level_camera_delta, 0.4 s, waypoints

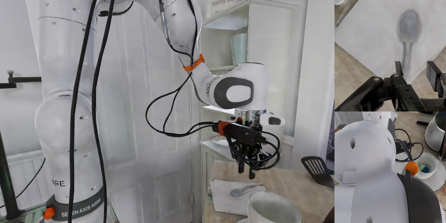R 247 323 494, -1 100 -1, -48 1 88, 36. Camera 390, -1 21 98, 100 4 0

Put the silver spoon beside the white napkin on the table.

R504549504501497499500
